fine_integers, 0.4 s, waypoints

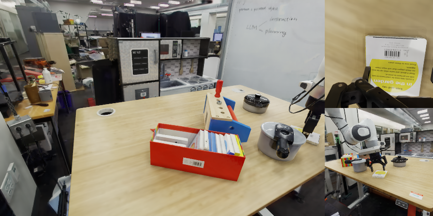R 405 -151 28, 2 -15 -99, -25 96 -15, 89. Camera 249 639 392, 77 -46 -45, -51 -86 2
40514,-15068,2843,3922,-31057,2424,8860

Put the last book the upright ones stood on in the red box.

40696,-15296,1290,3942,-31256,2459,8857
